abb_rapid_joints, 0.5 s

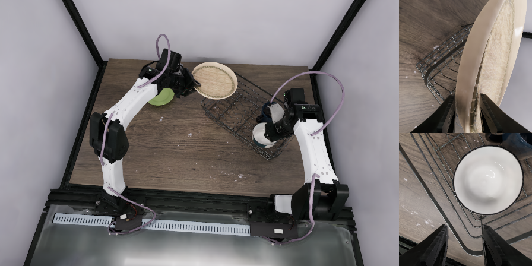R joints 1 77 73 -73 -10 -20, 261 -273 183, 21 17 -96, 38 -92 -8, 31. L joints -24 112 105 -41 25 -64, 444 23 216, 37 -63 -68, 34 -59 73, 22. Camera -162 -30 990, 46 3 -89, 6 -100 -1
T_ROB_R: MoveAbsJ [0.9,76.8,72.6,-73.1,-10.0,-20.0], vmax, fine, tool0;
T_ROB_R: g_MoveTo 31.3;
T_ROB_L: MoveAbsJ [-24.4,112.1,104.8,-41.1,24.9,-64.4], vmax, fine, tool0;
T_ROB_L: g_MoveTo 22.1;

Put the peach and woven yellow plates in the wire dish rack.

T_ROB_R: g_MoveTo 31.6;
T_ROB_L: MoveAbsJ [-29.5,122.5,115.9,-42.1,32.5,-58.0], vmax, fine, tool0;
T_ROB_L: g_MoveTo 0.0;
